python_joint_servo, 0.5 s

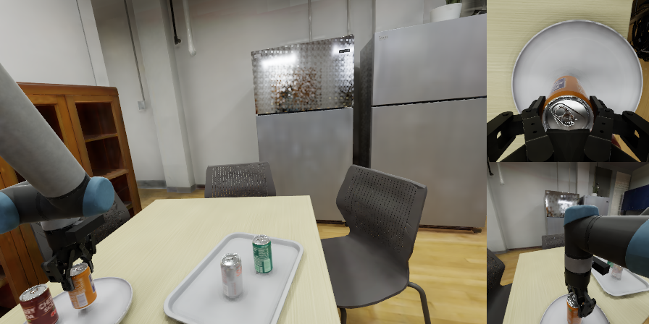R joints -160 -72 131 -149 -90 101, 364 270 113, 0 0 -100, -99 -15 0, 54. Camera -14 -339 507, 92 30 -23, 29 -95 -10
arm.servo_j([-2.801, -1.261, 2.287, -2.595, -1.572, 1.765])
arm.gripper.move(0.054)

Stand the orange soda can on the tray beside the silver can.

arm.servo_j([-3.116, -1.257, 2.197, -2.512, -1.571, 1.452])
arm.gripper.move(0.014)
